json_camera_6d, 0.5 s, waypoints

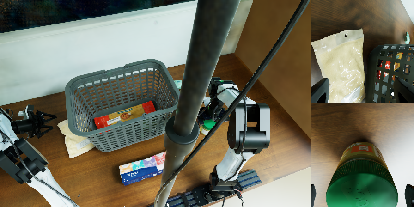R 259 92 940, 0 61 79, 99 -13 10, 99. L -479 89 909, 62 -10 78, 50 -72 -49, 70. Camera 886, 0 -60 -80
{"right": {"position": [0.259, 0.092, 0.940], "rotation": [-0.162, -0.781, 0.603, 0.987, -0.128, 0.099], "gripper": 0.099}, "left": {"position": [-0.479, 0.089, 0.909], "rotation": [-0.606, -0.691, 0.394, 0.501, -0.716, -0.487], "gripper": 0.070}}

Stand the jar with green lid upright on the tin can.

{"right": {"position": [0.260, 0.103, 0.953], "rotation": [-0.157, -0.782, 0.603, 0.988, -0.124, 0.096], "gripper": 0.100}, "left": {"position": [-0.479, 0.089, 0.909], "rotation": [-0.606, -0.691, 0.395, 0.501, -0.717, -0.485], "gripper": 0.070}}
